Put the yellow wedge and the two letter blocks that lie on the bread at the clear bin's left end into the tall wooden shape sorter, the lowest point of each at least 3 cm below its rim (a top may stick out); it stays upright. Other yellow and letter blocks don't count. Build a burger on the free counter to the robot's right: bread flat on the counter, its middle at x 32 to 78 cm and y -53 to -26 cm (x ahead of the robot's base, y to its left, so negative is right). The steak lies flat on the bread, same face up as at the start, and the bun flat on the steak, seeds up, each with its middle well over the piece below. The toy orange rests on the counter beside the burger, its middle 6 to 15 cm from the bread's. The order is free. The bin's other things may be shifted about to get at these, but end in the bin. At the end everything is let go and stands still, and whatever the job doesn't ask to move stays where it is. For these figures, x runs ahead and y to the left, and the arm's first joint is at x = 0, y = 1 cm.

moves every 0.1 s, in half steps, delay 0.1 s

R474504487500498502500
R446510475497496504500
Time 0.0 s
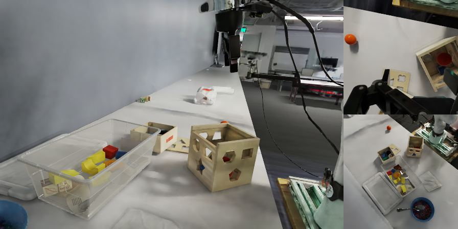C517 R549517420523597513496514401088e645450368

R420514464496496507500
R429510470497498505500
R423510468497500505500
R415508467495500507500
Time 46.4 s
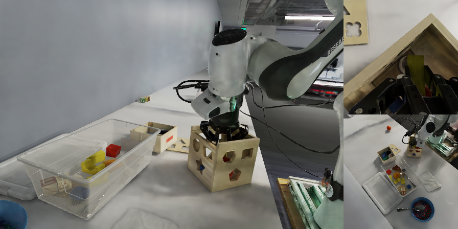C517 R547574402518590540596493472028e635449371

R500518510
R498512508
R498508508
R498508508
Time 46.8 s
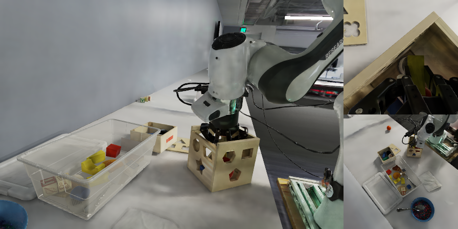C517 R547576403518590539596493472028e634449372

R498508508
R497506505
R497504504
R496502501
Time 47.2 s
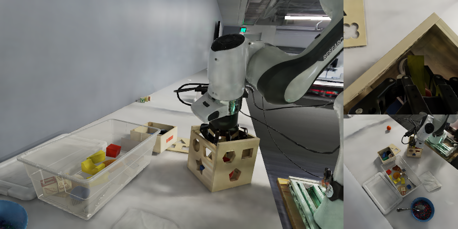C517 R547576403519590539595493470028e633448372

R496498501
R496498499
R496496499
R496496499
hold
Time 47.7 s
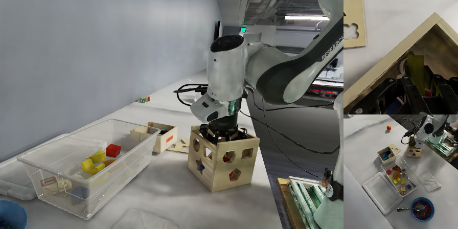C517 R547577404519590539595493469028e633448372

hold
hold
hold
hold
R502500498500500498514
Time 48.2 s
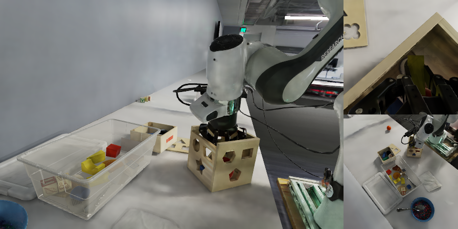C517 R546577404519590539595494469028e633448372

R502500500500500498514
R502498500500500498514
R502498500500500498509
hold
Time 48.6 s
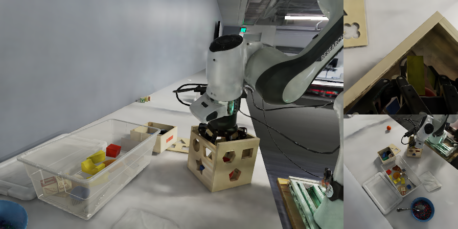C517 R546577403519590539595493469042e632448372

hold
hold
hold
hold
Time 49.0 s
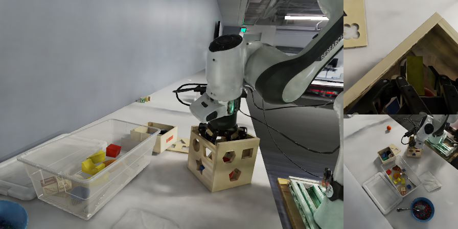C517 R547576403519590539595493469042e632448372

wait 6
R493456484498500500506
R485412471498500500506
R472376454496502501505
R463356440493502505500
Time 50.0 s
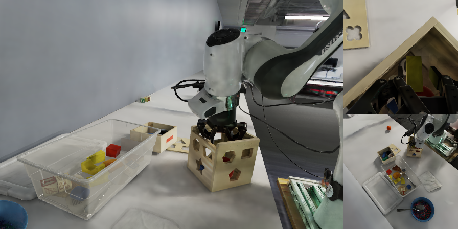C517 R545571402521589540595492469048e634449372

R449382439488506508500
R438416441484510507500
R429448447480512506500
R445476460483510503500
